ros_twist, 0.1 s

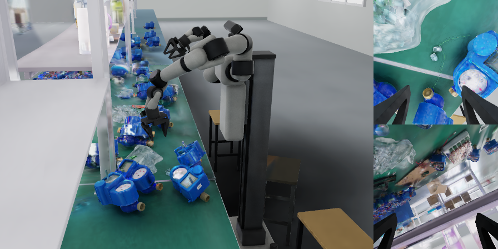R 278 -264 428, 78 0 -62, 34 84 43, 89. L 356 240 169, -19 1 -98, -90 -39 17, 59. Camera 403 1860 814, -10 -93 -34, -99 10 0

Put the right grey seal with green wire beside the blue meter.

finished: true
